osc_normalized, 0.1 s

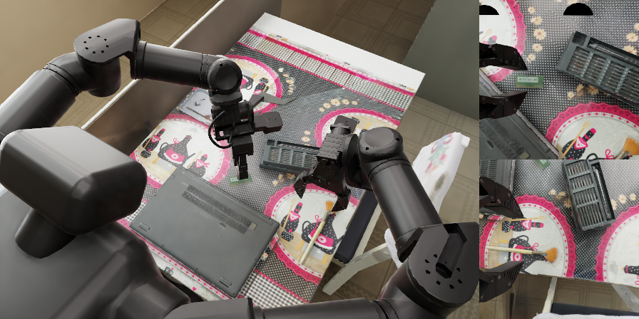R 445 -252 107, 0 -1 -100, 10 -99 1, 80. L 440 -14 60, 0 -1 -100, -72 -70 1, 41. Camera 9 -286 933, 45 28 -85, 54 -84 0

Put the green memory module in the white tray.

[0.000, 0.000, 0.000, 0.000, 0.000, 0.000, -0.50, 0.000, -0.006, -0.028, 0.000, 0.000, 0.000, 0.22]
